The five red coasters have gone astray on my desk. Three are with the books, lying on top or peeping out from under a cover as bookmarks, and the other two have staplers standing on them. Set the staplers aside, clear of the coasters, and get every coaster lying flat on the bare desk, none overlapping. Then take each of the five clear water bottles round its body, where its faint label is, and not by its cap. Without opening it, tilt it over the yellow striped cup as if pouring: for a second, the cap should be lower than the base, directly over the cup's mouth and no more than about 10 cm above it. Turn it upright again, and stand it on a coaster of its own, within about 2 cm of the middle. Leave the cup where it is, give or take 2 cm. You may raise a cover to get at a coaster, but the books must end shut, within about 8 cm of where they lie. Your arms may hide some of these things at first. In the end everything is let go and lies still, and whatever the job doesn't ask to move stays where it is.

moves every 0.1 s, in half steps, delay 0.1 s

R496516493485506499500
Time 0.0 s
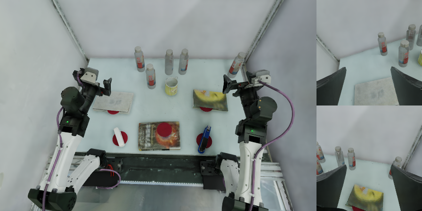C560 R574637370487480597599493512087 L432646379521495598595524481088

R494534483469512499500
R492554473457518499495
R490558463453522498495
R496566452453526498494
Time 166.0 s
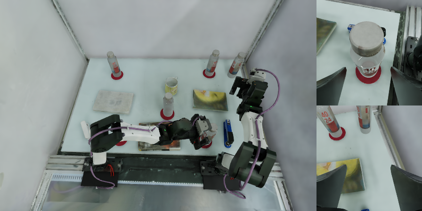C560 R604686389527534590596500472087 L554703332591533524525500403087

R508522554500504500500 L420452517499486506500
R511530577500506500500 L410474530498482509500
R510526594502508500500 L407486541496480511500
R514502601510510498500 L405488545496478511500
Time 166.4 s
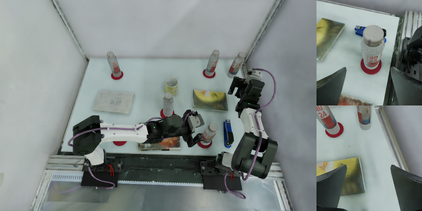C560 R604694394526540588596499471087 L543693333590532528529500404087

R517486605516512497500 L405486545498480509500
R515476579518510496500 L433492529497486507500
R513484577516510497500 L433494529497486507500
R514490581514510497500 L431494531497486507500
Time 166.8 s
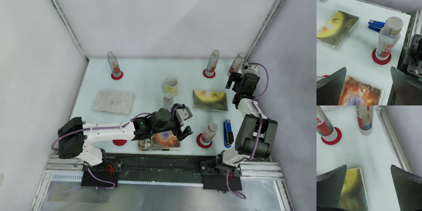C560 R606698405529540587595499469087 L531688339587534535538500407087

R513496599514510497500 L414496537498484509500
R509494578512508497500 L433494531499488506500
R508498574510508500500 L434490527499488504500
R511496577510510500500 L434496527497490507500
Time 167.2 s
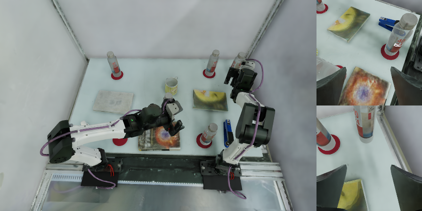C560 R607703415532540586594498466087 L520684345584534543545500411087

R513496597512510499500 L417502532496488509500
R507500578510508498500 L434502527498490509500
R502498547508506498500 L435498522497492507500
R501486522508506498500 L435502520498494509500
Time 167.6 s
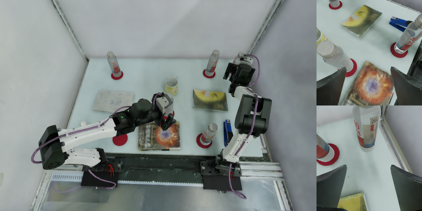C560 R609705425534538586593499464087 L510682350580535549553499415087

R502476520510506500500 L422504527496492511500
R500476518510504500500 L437504522498494509500
R500476520510504500500 L438502518498496509500
R498480519508502498500 L438504518498496511500
